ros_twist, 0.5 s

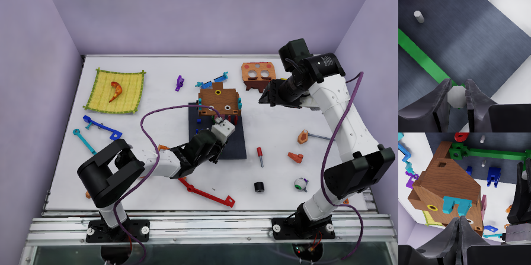R 335 -165 259, 30 11 -95, -95 11 -28, 0. L 278 -41 61, 62 -61 -49, -70 -71 0, 15. Camera -164 54 954, 49 -2 -87, -2 -100 1

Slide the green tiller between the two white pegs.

right_twist: {linear: {x: 0.000, y: 0.000, z: 0.000}, angular: {x: 0.00, y: 0.00, z: 0.00}}
right_gripper: {position: 0.000}
left_twist: {linear: {x: 0.025, y: 0.002, z: -0.002}, angular: {x: 0.00, y: 0.00, z: 0.00}}
left_gripper: {position: 0.000}
